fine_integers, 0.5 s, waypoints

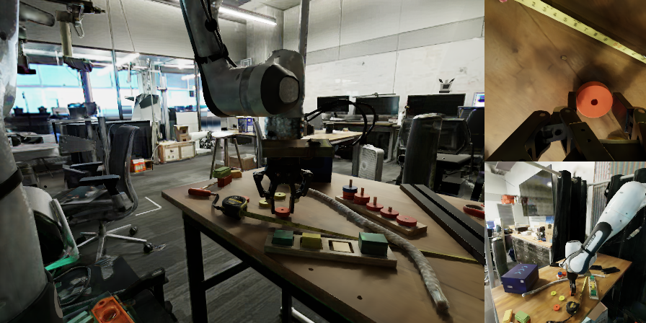R 499 74 20, 0 0 -100, -77 64 -1, 36. Camera 62 -300 259, 63 75 -21, 76 -65 -2
49857,7364,1985,-13357,28414,-78,3566

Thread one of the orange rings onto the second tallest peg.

56334,3583,9768,-15218,27073,-560,0
